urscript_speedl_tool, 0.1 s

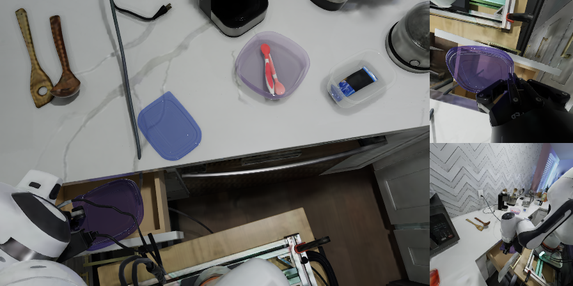R -330 787 15, 7 99 -9, -89 2 -46, 7. Camera 763, 0 96 27, 100 0 0

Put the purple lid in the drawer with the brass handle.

speedl(in_tool([-0.091, -0.027, 0.077, 0.06, -0.10, 0.00]), a=5)
rq_move(255)
